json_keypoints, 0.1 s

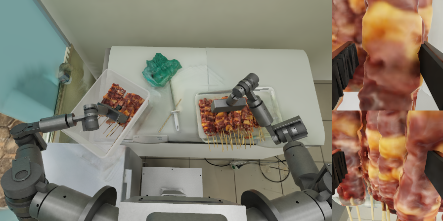R 469 -274 133, -1 0 -100, 11 -99 0, 63. L 453 312 86, 16 -35 -92, -50 -83 23, 49. Camera 72 42 1310, 32 1 -95, 2 -100 0
{"right": {"points": [469.7, -274.5, 252.7, 464.7, -232.6, 132.9, 473.5, -315.6, 132.5]}, "left": {"points": [433.2, 354.8, 196.9, 435.4, 283.5, 94.4, 469.7, 340.9, 78.3]}}

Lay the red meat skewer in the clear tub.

{"right": {"points": [470.1, -273.8, 258.1, 465.0, -232.5, 138.3, 473.4, -314.3, 137.9]}, "left": {"points": [433.1, 354.7, 197.0, 437.1, 286.7, 93.6, 467.6, 337.4, 79.4]}}
